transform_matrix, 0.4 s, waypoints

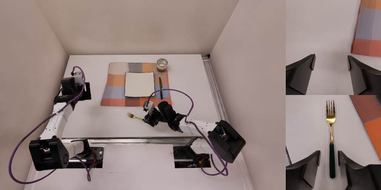R 194 -48 63, 31 79 -53, 93 -37 -1, 33. L 317 332 150, 73 4 -68, 5 -100 0, 60. Camera -170 -28 966, 51 0 -86, -1 -100 -1
right matrix: 0.204 0.927 0.314 0.194 0.492 -0.374 0.786 -0.048 0.846 -0.006 -0.532 0.063; gripper: 0.033
left matrix: 0.683 0.052 0.728 0.317 0.037 -0.999 0.036 0.332 0.729 0.002 -0.684 0.150; gripper: 0.060

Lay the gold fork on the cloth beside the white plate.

right matrix: 0.187 0.940 0.285 0.199 0.500 -0.341 0.796 -0.045 0.846 -0.006 -0.534 0.011; gripper: 0.034
left matrix: 0.684 0.052 0.728 0.317 0.037 -0.999 0.036 0.332 0.729 0.002 -0.685 0.150
